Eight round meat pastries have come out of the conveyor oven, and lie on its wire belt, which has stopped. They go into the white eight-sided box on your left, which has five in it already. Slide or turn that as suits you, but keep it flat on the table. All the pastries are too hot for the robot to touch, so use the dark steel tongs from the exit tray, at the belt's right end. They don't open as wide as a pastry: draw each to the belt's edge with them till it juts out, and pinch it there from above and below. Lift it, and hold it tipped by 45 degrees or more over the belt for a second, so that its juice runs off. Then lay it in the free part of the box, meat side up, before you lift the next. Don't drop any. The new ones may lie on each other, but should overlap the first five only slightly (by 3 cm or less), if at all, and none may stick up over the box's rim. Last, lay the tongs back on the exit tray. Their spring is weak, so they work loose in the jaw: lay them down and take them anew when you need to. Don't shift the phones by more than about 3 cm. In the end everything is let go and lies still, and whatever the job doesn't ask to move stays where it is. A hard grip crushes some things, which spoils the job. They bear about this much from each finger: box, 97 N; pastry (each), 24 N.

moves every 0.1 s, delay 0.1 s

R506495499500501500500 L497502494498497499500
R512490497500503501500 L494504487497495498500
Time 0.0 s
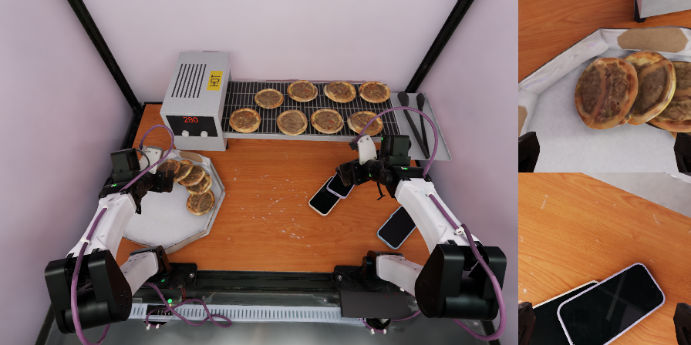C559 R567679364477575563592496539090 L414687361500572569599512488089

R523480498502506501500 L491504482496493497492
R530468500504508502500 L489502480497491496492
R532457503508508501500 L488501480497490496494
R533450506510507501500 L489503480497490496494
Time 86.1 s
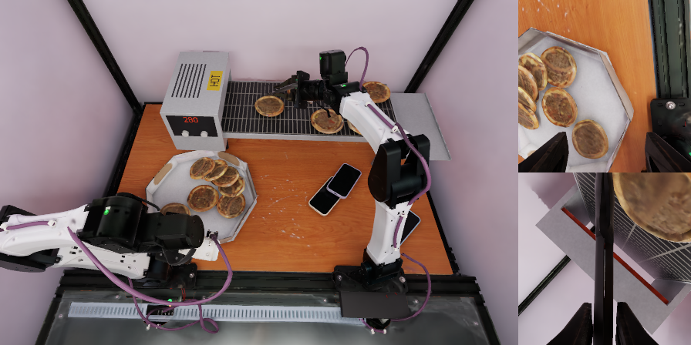C559 R507643408415536539495567426014 L457660299526593525487530405050

R492516444496500499490 L506485509502483489500
R493517445498500498490 L507485510502484488500
R494518444497500498490 L508483510502483487500
R494520444496499498490 L508482511502482487500
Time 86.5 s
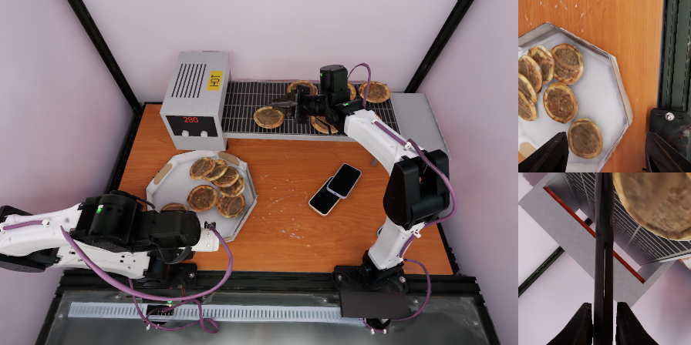C559 R505643394415535540495570428014 L457658300530591529502530405050

R495521452495499498490 L508483509502483487500
R496519462494499498490 L508483509502484487500
R496517472493500498490 L508484509502484488500
R497516480493500498490 L509483509502484487500
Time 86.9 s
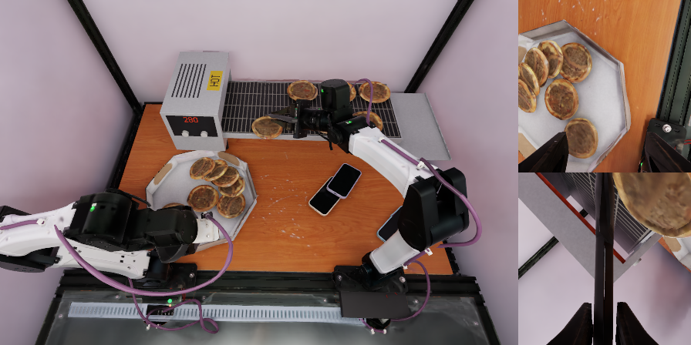C559 R504643383415534540496572431014 L458655302533589533518529406050

R498516483494500497490 L509482509502484486500
R499506486500500497490 L509482509502484486500
R499496487507500497490 L509482510501484486500
R499486487514505496490 L509481510501484485500
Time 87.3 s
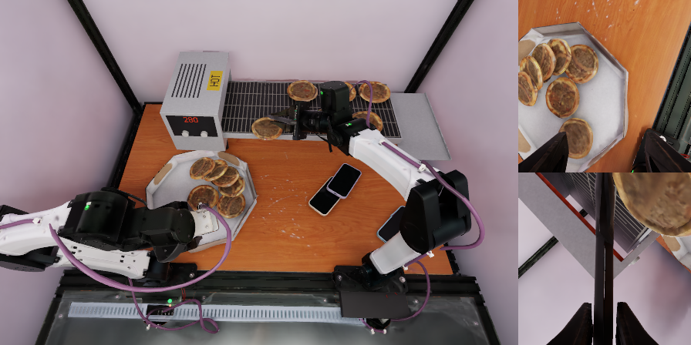C559 R504642382415534541495572431014 L459652303535586537532526409050

R500478489520509495490 L509481510501484485500
R496480485522516493490 L508481510501484485500
R492483482523521493490 L508480510501484484500
R488491478522524493490 L508480510501484484500
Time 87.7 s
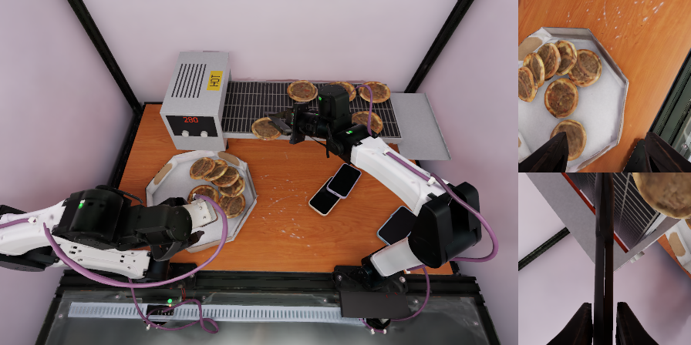C559 R501637377419532549495580440014 L460649304538583540545521413050

R488496479521526493490 L507480510501484484500
R491498484521529493490 L507480510501484484500
R495498487522531494490 L507479510501484484500
R497500487522532494490 L506479510501484484500
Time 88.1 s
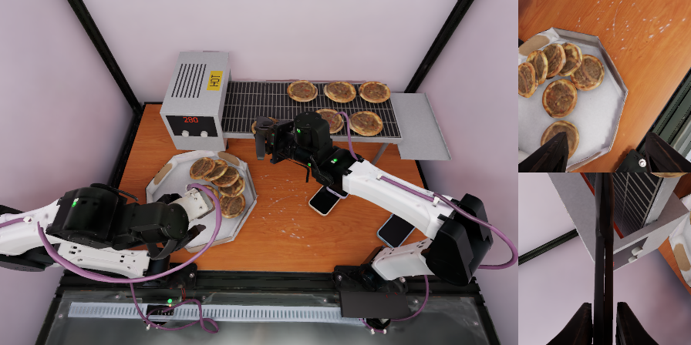C559 R492638365429529564494589454014 L461646306541580544557515419050

R498500486522532495490 L506479510501484483500
R497504485522532495490 L507479510501484483500
R495513484521532494490 L507479510500484482500
R503515492515526495490 L507481508501487485500
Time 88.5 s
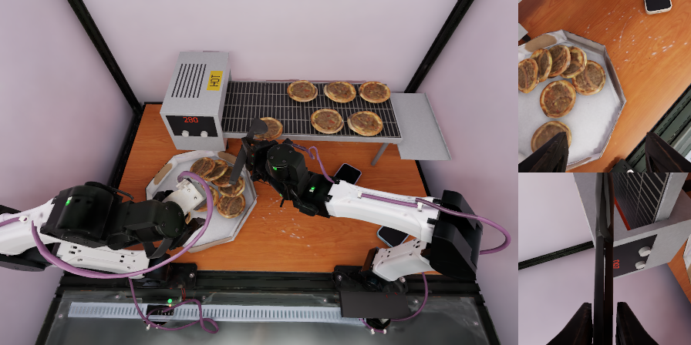C559 R484638357444518581492596473014 L461643307543576548568507427050

R505517492513523495490 L509486510502485485500
R506515492513521496490 L510491512503483485500
R503521490512517497490 L515502515504479486500
R499533485510512495490 L518515518504476488500
